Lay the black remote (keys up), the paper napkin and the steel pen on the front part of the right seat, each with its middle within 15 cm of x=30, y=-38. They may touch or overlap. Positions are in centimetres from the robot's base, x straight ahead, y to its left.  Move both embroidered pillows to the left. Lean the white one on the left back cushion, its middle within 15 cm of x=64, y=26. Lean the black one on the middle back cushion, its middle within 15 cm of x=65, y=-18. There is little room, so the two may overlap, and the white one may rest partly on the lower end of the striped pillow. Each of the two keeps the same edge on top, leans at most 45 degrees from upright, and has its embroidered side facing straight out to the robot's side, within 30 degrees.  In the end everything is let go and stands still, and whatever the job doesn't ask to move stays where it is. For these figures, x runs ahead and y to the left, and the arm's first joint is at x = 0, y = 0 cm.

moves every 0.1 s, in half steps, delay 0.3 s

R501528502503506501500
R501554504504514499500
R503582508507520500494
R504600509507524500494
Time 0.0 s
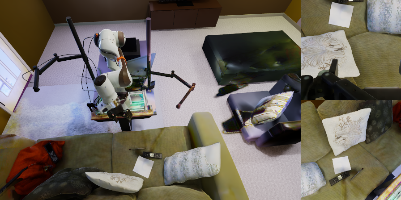C555 R455731368524595481595473485088e426667500

R504606509507526500494
R503576508504522499500
R500574507504522499500
R499576506506524498500
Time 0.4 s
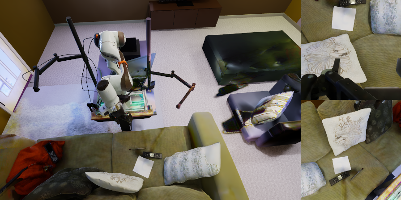C555 R455741369522596483594475477082e426667499

R500590507506528498500
R499576506504522499500
R499580506504524499492
R499582506504524499492
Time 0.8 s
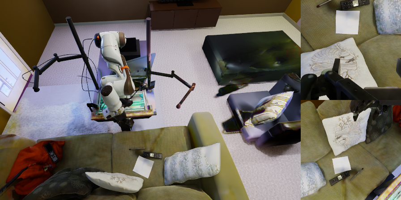C555 R456753370520597485591476467082e427666497

R498592508507528500493
R498574508506522501500
R497578507506524501500
R499580506504526499500
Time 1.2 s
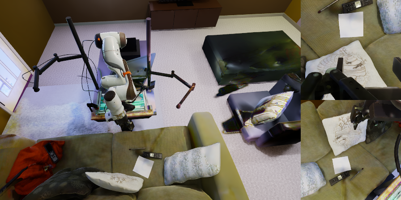C555 R456765371518597486588477458074e429665493

R500592507504528499500
R497576507504522499500
R497580507506522501492
R497582507506524501492
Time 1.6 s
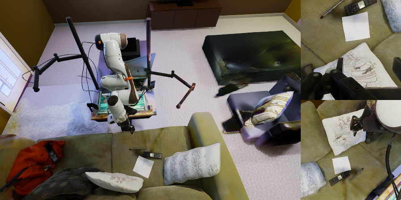C555 R457777372516598487583479448074e431663487

R497592507506528501493
R497576507506522501500
R497580507506524501500
R499582506506526501500
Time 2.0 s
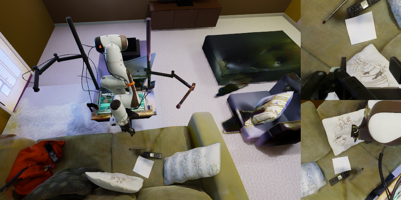C555 R457788373515598488578481440065e432662479

R500592507506528501500
R500576507506522501500
R500580507507522500492
R499584506506524501492
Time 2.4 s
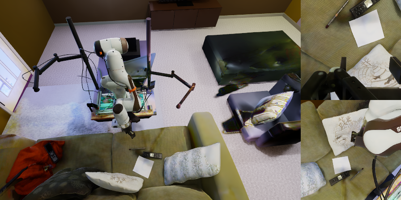C555 R457800374512599490571484431065e434661468

R501594504506528501493
R501576504506522501500
R501582504506522501500
R501584502506524501500
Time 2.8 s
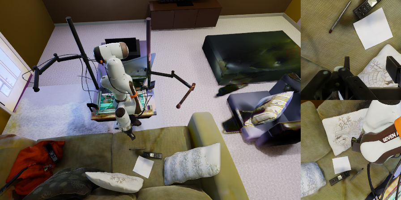C555 R457812376511599491564486424056e435662455

R502594499506526501500
R499578498506520501500
R502584499506520501492
R503588498504522502492
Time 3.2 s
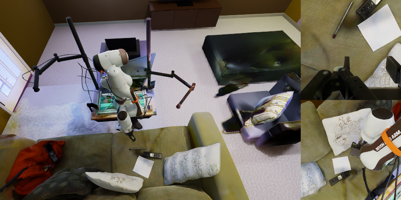C555 R458823378509599493555489417057e436666441

R506596498505524504493
R504578499505520504500
R504584499505522504500
R502588499504524502500
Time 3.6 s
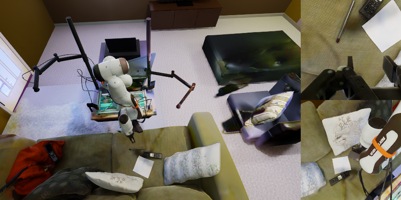C555 R457835379508600494546491412048e438672428

R502596499503528505500
R499580498502522503500
R500586500503522505492
R500590500503522505492
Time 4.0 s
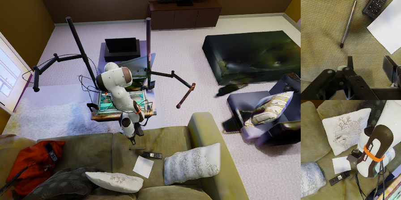C555 R458846380506600496538494408048e442681416

R500598500503526505494
R499578498502520503500
R498582501502518503500
R498586501501520504500
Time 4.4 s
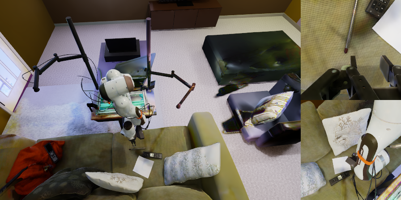C555 R459858381504600498529497404039e445691407

R499594503501520504500
R503604505501520504495
R504610507501518504495
R504606507501516504500
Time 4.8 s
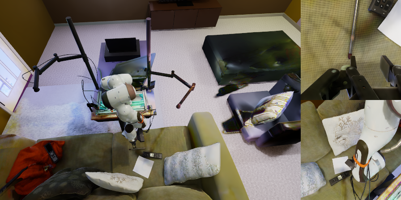C555 R459870382503600499521499402040e448703400

R504600507501514504500
R503588505499510503500
R501576502499508503500
R500562500499508503500
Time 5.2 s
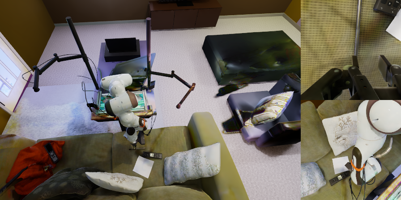C555 R459884383501600500514500401035e450716394

R500550500499506503500
R499538498498506501500
R498530501
R498526501
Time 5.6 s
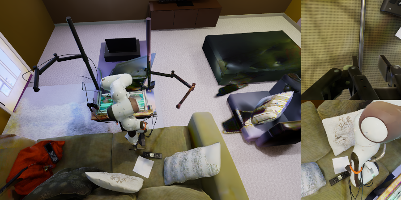C555 R460894384501600501511501401035e452727391

R498524504
R499522503
R499522503
R499518503
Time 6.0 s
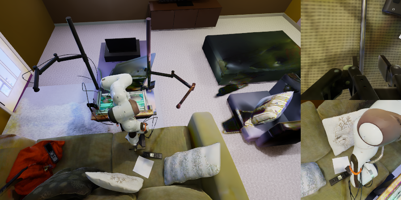C555 R460899384501600500511500401035e452732390

R499512503
R498506501
hold
hold
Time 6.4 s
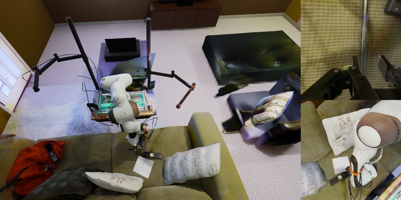C555 R460902385501600500510500401035e452735390

hold
hold
hold
R499506503
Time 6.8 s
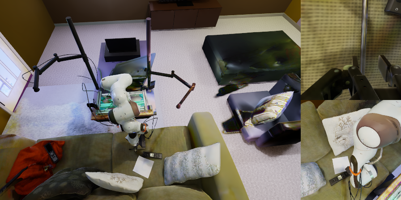C555 R460902384501600500510500400035e452736390

R499512503501498502500
R501514502
R500518500
R499520498500496500500
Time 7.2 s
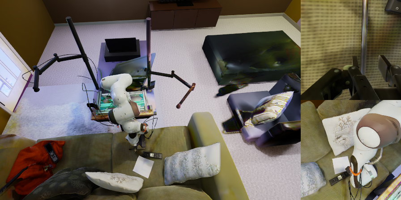C555 R460902385500600500509500400035e452736390

R496520498
R496520498
R495522496498494501500
R497520495498494501500
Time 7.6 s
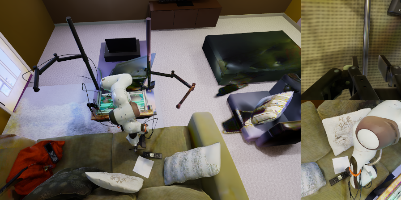C555 R461904385500600500509500400035e453738390

R497520495500492500500
R497522495500492500500
R497520495500492500500
R495520496500492500500
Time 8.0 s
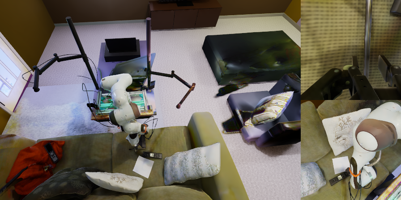C555 R461907385500600500509500400035e453741390

R495520496500492500500
R495518496500492500500
R495518496500492500500
R497516495500492500500
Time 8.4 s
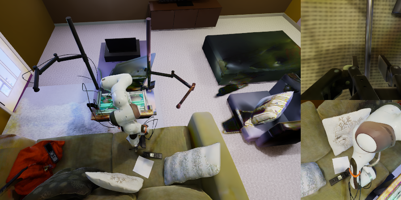C555 R461909385500600500509500400035e453743390

R497516495500492500500
R497516495500492500500
R495516496500492500500
R495518496501492502500
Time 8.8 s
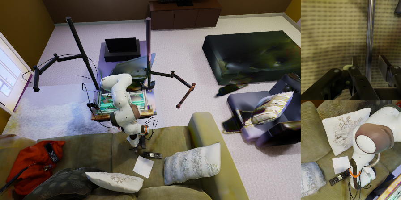C555 R461911385500600500509500400035e453745390

R500500500500500500500
hold
hold
hold
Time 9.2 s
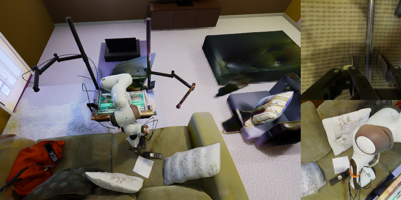C555 R461912385500600500509500400035e453746390

R500506500
R500510500
R500510500500500500466
R500510500500500500466
R500508500500500500468
R500500500
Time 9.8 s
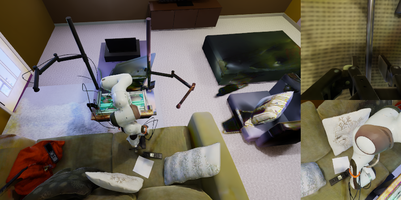C555 R461912385500600500509500400034e453746390

R500500500500500500509
R500500500500500500514
R500500500500500500514
R501500502500500500506
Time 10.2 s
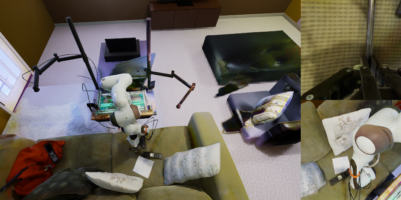C555 R461912386500600500509500400009e453746390

hold
hold
hold
R500502500500500500494
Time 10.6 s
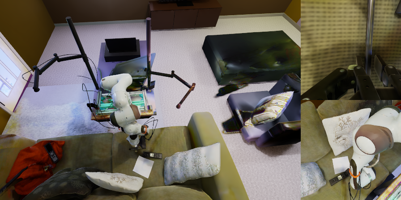C555 R461912385500600500509500400023e453746390

R500504500500500500494
R500506500500500500495
R500508500
R500510500
R500512500
R500514500
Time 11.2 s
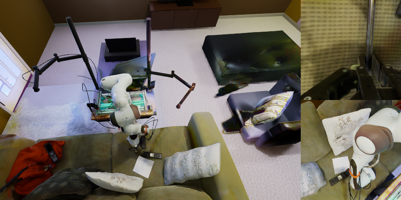C555 R461912386500600500509500400017e453746390

R500516500
R500516500500500500484
R500516500500500500484
R499516498500500500485
R499516498500500500491
R499516498500500500491
R500500500500500500491
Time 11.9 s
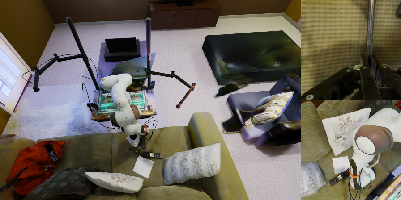C555 R461912386500600500509500400009e453746390

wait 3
R500474500
R500446500
R498412501
R497380502
R473364503503512501491
R448360505504522499491
R422388508506534498492
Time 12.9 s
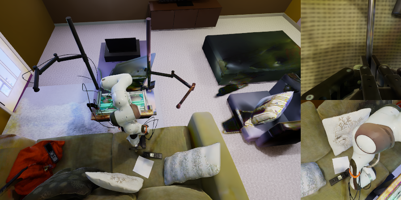C555 R461909385500600499508499400009e453743390

R404418510508542497492
R419446512508536497492
R418466511508538495492
R423476510507540496492
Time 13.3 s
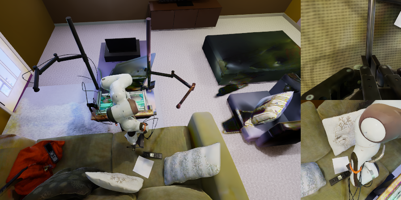C555 R455894384498600498497498400009e449729390

R441480508507534496492
R436480504507536496492
R430480503507540496492
R445480503507534496492
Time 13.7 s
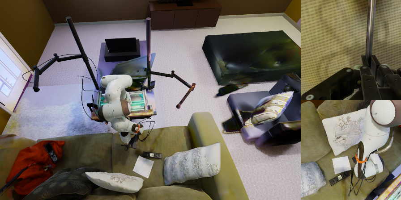C555 R441891384498600500478500403009e436726389

R436480501507536496492
R428482500505540497492
R440482496505534497492
R430484496505536497492
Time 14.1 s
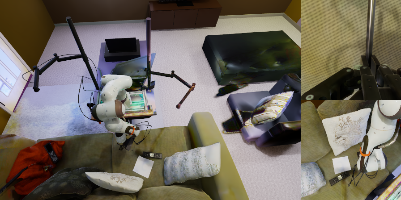C555 R430891385498600502460501408009e427726388

R422486494505540497492
R433486493505534497492
R425486492505538497492
R420486491505540497492
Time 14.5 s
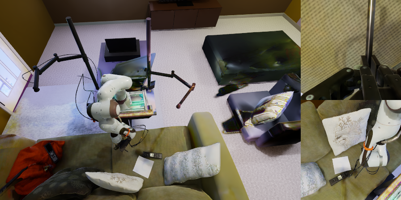C555 R420891385497600503444501417009e418725389

R434486491502534496492
R427486491502536496492
R421486492503540498492
R433486493503534498492
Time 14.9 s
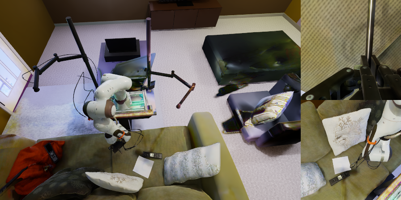C555 R409891384497600505430502429009e412724391

R427486491503538498492
R424486490503540498492
R437488491502534496492
R427488491502536496492
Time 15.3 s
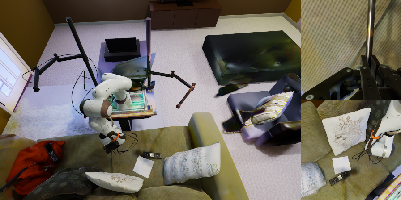C555 R398891384497600506418501443009e406724392

R420490491502540496492
R432490492502534496492
R426496489501536497492
R424502490501538497492
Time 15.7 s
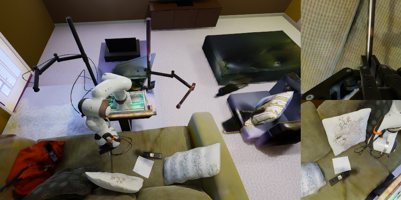C555 R387891384497600508409500459009e404723393

R431506493501534497492
R431528493502530499492
R431548493502528499492
R446548495502520499492e474550500
